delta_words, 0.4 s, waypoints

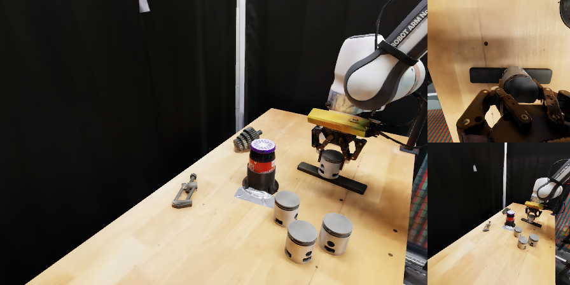R 333 420 625, -1 100 0, -75 -1 66, 58. Camera 475, -1 48 88, 100 3 0

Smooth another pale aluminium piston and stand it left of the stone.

R right 15 down 3 near 14 tipright 1 close 41
